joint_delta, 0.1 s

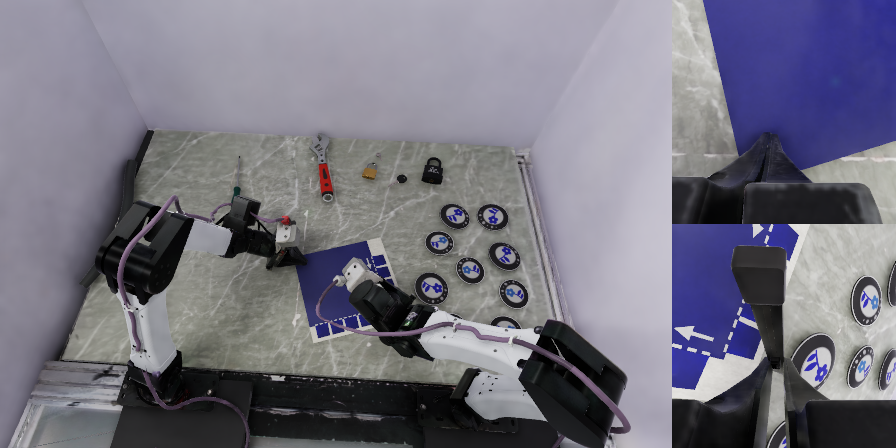R joints 56 74 27 -7 38 -14, 232 -156 65, 77 5 -63, 54 -56 62, 9. L joints -18 114 50 9 60 50, 319 62 20, 2 -92 -40, -100 -2 -1, 0. Camera -133 -42 920, 53 3 -85, 6 -100 1

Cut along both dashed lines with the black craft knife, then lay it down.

R502499499499498500491 L504514497466469504500
